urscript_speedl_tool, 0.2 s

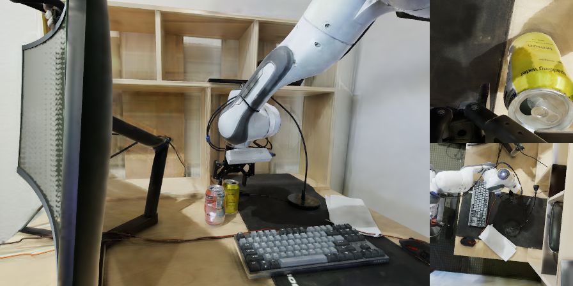R 66 264 718, -4 97 23, -97 1 -25, 88. Camera 363, 0 14 99, 100 -2 0

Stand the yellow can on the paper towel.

speedl(in_tool([0.002, 0.001, -0.003, 0.00, -0.01, 0.00]), a=5)
rq_move(73)
